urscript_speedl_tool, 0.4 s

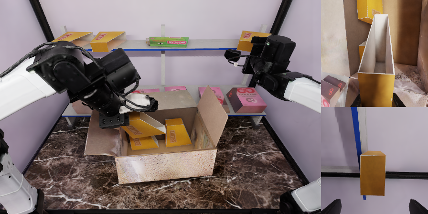R 358 261 645, 18 1 98, -1 -100 1, 84. L -108 349 361, 19 88 44, 10 43 -90, 31. Camera 653, -1 65 76, 100 1 0

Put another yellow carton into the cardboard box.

speedl(in_tool([-0.004, 0.009, 0.060, -0.01, 0.00, 0.00]), a=5) # right
rq_move(15) # right
speedl(in_tool([-0.011, 0.007, 0.087, -0.11, -0.15, -0.01]), a=5) # left
rq_move(174) # left
